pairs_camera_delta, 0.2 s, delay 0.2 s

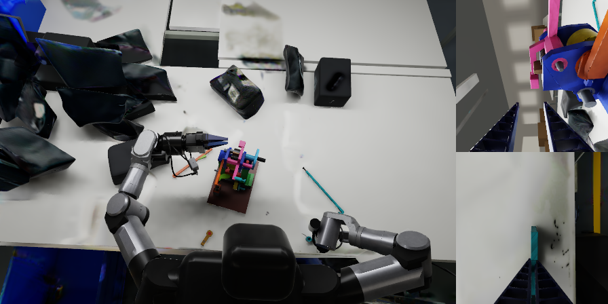R 402 385 1237, 24 39 89, -8 92 -38, 7. L -9 -39 1060, 100 1 -1, 1 32 95, 37. Camera 1298, 2 -38 -93

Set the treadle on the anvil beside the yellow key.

R: position x=-5 y=-32 z=-19 rotation rx=+2.5 ry=-4.2 rz=-6.3 grip=-7 | L: position x=-22 y=+5 z=+3 rotation rx=-3.9 ry=+0.7 rz=-1.9 grip=+1
